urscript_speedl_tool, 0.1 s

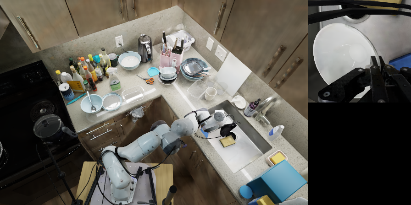R 544 1457 735, 31 92 25, -74 39 -54, 5. Camera 1604, 1 83 55, 100 -1 0

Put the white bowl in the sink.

speedl(in_tool([0.000, 0.072, 0.114, 0.00, 0.00, 0.00]), a=5)
rq_move(255)
